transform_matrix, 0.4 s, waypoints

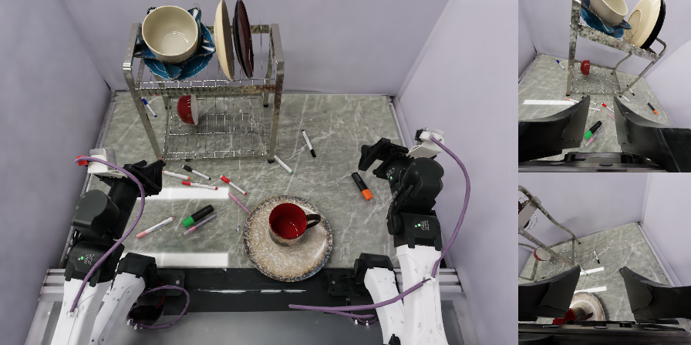R 262 -317 307, 98 -7 -16, -11 -96 -26, 88. L 215 255 319, 99 -17 1, -16 -92 36, 48. Camera -184 8 956, 51 -2 -86, -1 -100 2
right matrix: 0.138 -0.111 0.984 0.262 -0.271 -0.960 -0.071 -0.317 0.953 -0.257 -0.162 0.307; gripper: 0.088
left matrix: 0.048 -0.159 0.986 0.215 0.361 -0.918 -0.165 0.255 0.931 0.364 0.013 0.319; gripper: 0.048

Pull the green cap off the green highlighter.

left matrix: 0.527 -0.254 0.811 0.216 -0.055 -0.962 -0.266 0.225 0.848 0.096 -0.521 0.223; gripper: 0.049
